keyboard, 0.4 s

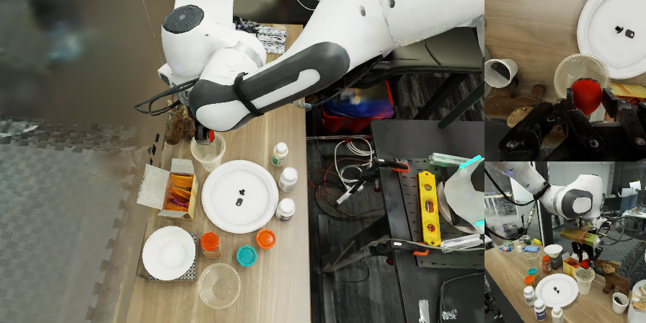R -95 676 420, 1 100 0, 3 0 -100, 37. Camera 854, 0 89 45, 100 0 0

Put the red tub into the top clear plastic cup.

> d1 f35 s1 x37
